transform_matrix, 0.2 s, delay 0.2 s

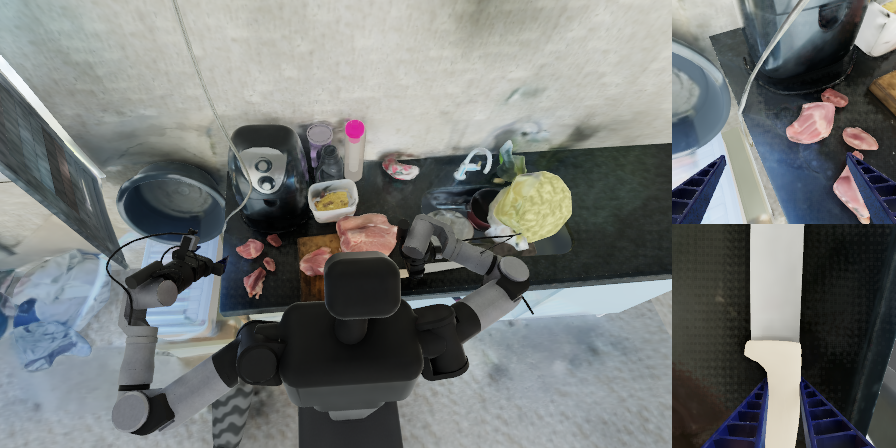R 300 -254 16, 3 -13 -99, -99 -15 -1, 27. L 343 410 182, 75 -32 -58, -39 -92 0, 103. Camera -192 38 1222, 51 -3 -86, -6 -100 -1
right matrix: 0.151 -0.988 0.026 0.300 -0.979 -0.153 -0.132 -0.254 0.135 -0.006 -0.991 0.016; gripper: 0.027
left matrix: 0.537 -0.394 0.746 0.343 -0.231 -0.919 -0.320 0.410 0.811 0.000 -0.585 0.182; gripper: 0.103

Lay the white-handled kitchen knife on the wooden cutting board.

right matrix: 0.152 -0.988 0.030 0.305 -0.979 -0.154 -0.133 -0.281 0.136 -0.009 -0.991 0.021; gripper: 0.000
